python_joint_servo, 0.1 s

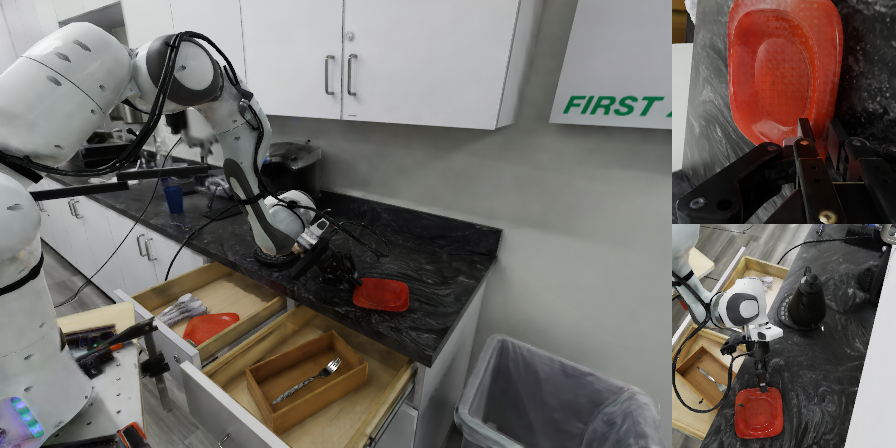R joints 26 46 -11 -106 -93 147 53, 674 83 227, 59 -49 -64, -50 40 -77, 17. Camera 188 -568 729, 50 78 -37, 85 -53 2
arm.servo_j([0.447, 0.800, -0.196, -1.844, -1.620, 2.557, 0.933])
arm.gripper.move(0.017)

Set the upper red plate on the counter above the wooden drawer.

arm.servo_j([0.455, 0.788, -0.188, -1.860, -1.608, 2.546, 0.926])
arm.gripper.move(0.024)
